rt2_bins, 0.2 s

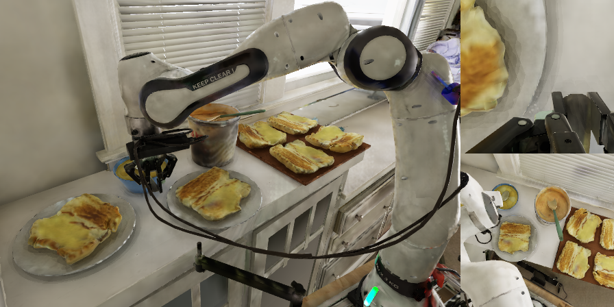R 425 483 62, -6 0 -100, 0 100 0, 22. Camera -224 604 543, 76 -41 -50, -46 -89 2

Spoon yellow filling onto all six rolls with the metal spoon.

0 128 128 128 128 128 128 242
